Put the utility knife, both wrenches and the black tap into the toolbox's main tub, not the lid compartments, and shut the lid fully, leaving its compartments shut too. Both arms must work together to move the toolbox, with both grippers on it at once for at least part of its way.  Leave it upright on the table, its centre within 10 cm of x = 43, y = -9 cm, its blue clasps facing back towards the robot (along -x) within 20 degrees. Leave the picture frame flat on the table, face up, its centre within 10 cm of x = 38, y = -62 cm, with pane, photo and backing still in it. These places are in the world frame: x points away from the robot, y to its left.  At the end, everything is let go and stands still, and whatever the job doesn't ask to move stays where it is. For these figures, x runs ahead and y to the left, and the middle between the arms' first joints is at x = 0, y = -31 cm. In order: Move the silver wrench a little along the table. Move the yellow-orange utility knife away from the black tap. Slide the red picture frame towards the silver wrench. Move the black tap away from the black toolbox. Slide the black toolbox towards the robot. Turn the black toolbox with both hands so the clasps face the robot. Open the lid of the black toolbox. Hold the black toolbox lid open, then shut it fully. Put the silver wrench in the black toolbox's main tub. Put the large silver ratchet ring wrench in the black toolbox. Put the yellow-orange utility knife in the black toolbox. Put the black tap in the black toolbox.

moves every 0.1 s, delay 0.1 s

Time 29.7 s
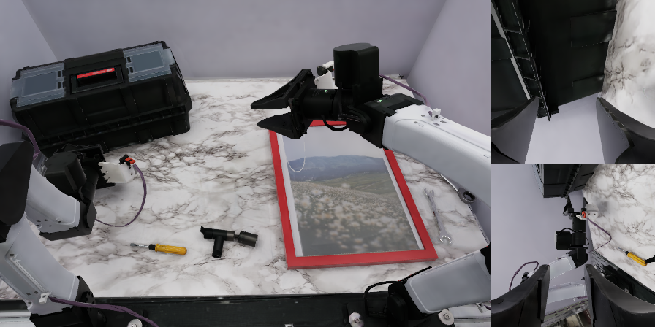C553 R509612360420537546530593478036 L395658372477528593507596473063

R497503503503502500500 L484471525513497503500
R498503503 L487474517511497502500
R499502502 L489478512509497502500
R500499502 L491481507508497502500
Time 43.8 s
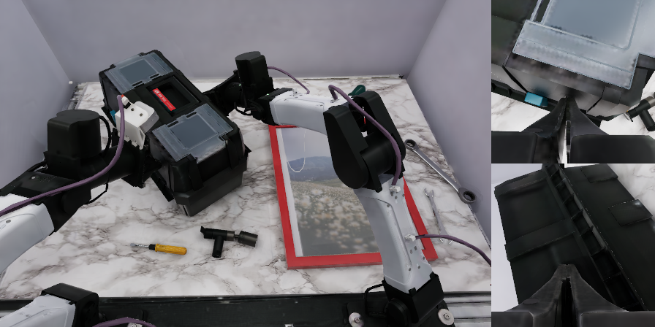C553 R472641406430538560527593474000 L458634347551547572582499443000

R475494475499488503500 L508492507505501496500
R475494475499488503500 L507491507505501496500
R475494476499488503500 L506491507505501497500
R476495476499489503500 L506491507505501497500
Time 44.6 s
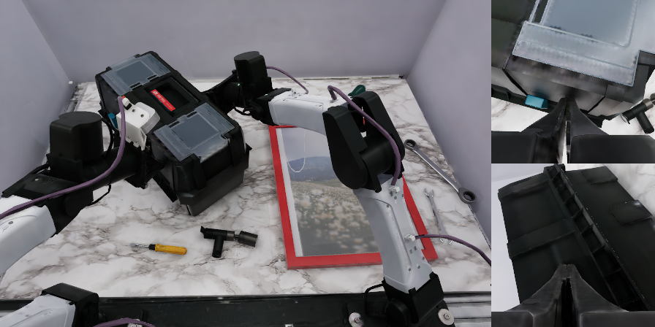C553 R471641405429537560527593474000 L459634347552546572582498443000

R479496477498489502500 L503491507505501498500
R479496478498489502500 L503491507505500498500
R479496477498489502500 L503491506505500498500
R480496477498489502500 L502491506505500499500
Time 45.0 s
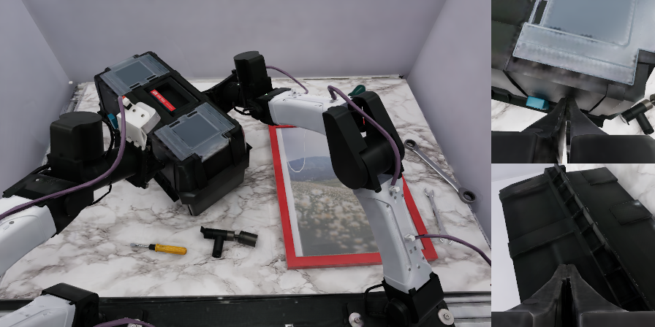C553 R471641405429537560527593474000 L460634347552545572582498442000

R481497478498490502500 L502492506504500499500
R482498479498490502500 L501492506504500499500
R483498479498490502500 L501492506504500499500
R483498479498490502500 L501492506504500499500
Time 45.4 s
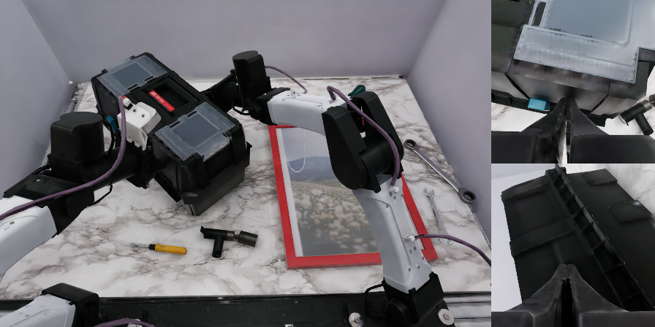C553 R470640405429537560527593474000 L460634347553545572582498442000

R501497485500496501500 L501492506504500499500
R518496490502501501500 L501492506504500499500
R529495475502499501500 L501492506504500499500
R538490461501497500500 L501492506504500499500
R527482462501494501500 L500492506504500499500
R511481467501491502500 L500492505504500499500
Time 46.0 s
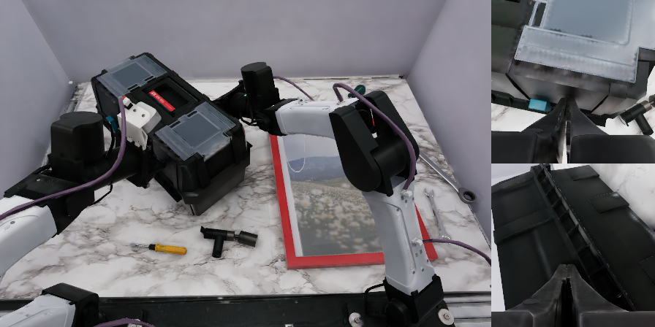C553 R479644396431540560528592472000 L460634347553544572581498442000

R496483475501487503500 L506487508507494497500
R490487473500484503500 L512482511510488494500
R490488474499478503500 L526479510512485491500
R490490474498472503500 L536477508514484489500
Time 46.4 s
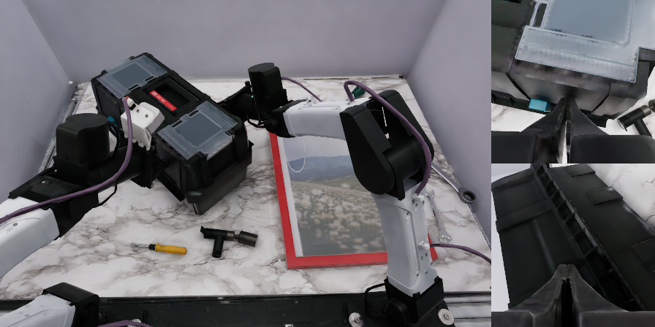C553 R480643397431540560529592473000 L464634347549542576584499446000

R484490472496462504500 L538478510513484489500
R479493470493457505500 L535479515512484489500
R476495469492455506500 L531480518510484490500
R477499465490456505500 L526481519509484491500
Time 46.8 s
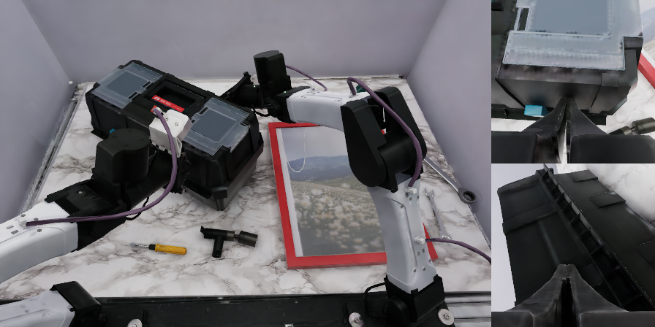C553 R478641400418539543534592482000 L477635347545536582588499452000

R477497464491457507500 L522480518508484493500
R480495467492459509500 L519478519507483495500
R485495470495464512500 L513476520506483496500
R490495475497470515500 L508477520505484497500
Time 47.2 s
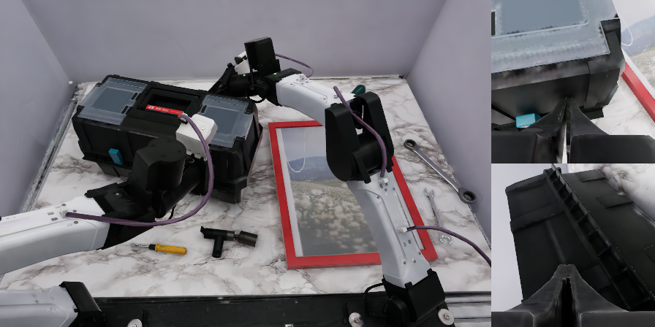C553 R470639399407533516533594494000 L488636347542534584590498456000

R496500478495478513500 L500478518505486498500
R499502482495484510500 L497479517505488498500
R502501485494488507500 L491480516505488499500
R504501487494491504500 L488480517505488499500
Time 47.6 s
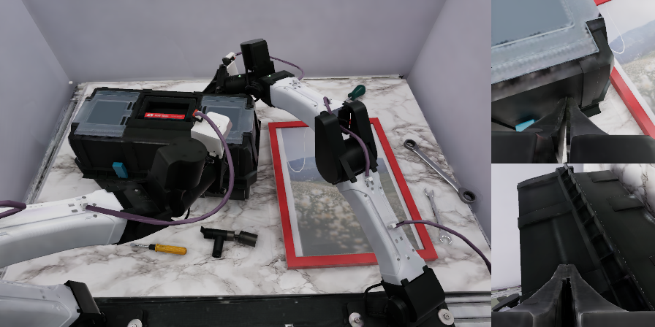C553 R468640397403524505524597498000 L493636347541534585590496458000

R504500487494492503500 L487481516505489500500
R505501488494492502500 L486481516505489500500
R505501488494492502500 L486481516505489500500
R505501488494492502500 L486481516505489500500
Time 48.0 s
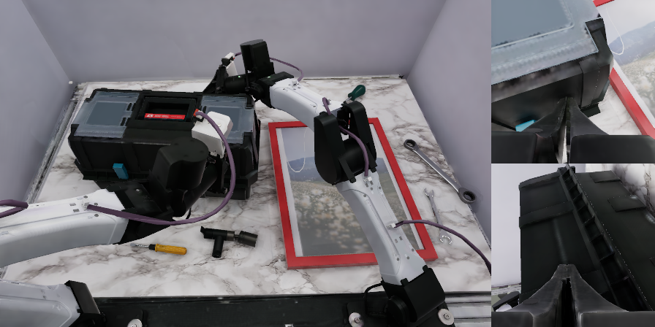C553 R468640397403524504524597499000 L493635348541533585591496458000

R505501488494493502500 L486483515504489500500
R505501488494493502500 L485484515504490500500
R505501488494493502500 L485485514504490501500
R505501487494493501500 L485485514504490501500
